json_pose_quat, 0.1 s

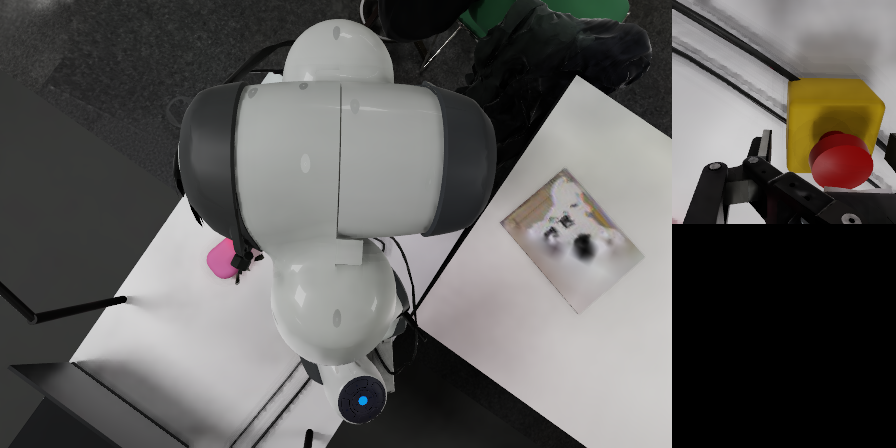R 194 -309 58, -13 -10 -99, 58 -81 1, 88. Camera 89 -130 954, -4 6 -100, 83 56 0
{"arm": {"position": [0.194, -0.309, 0.058], "rotation": [0.029, 0.949, 0.305, -0.076], "gripper": 0.088}}

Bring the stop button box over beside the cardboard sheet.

{"arm": {"position": [0.198, -0.310, 0.042], "rotation": [0.026, 0.949, 0.304, -0.084]}}
